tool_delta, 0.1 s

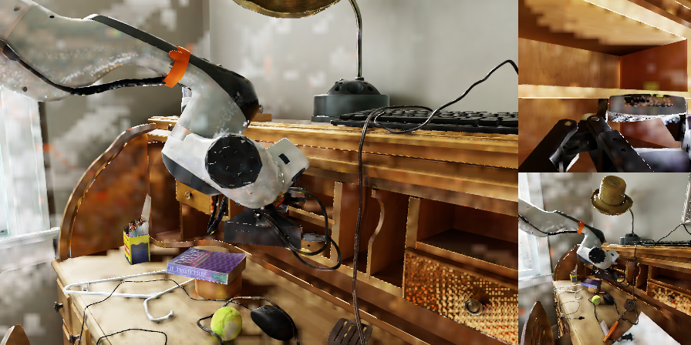R 44 197 741, 24 39 89, -97 1 26, 52. Camera 453, 0 18 98, 100 -1 0

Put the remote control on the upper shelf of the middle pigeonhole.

R494494506499501501461
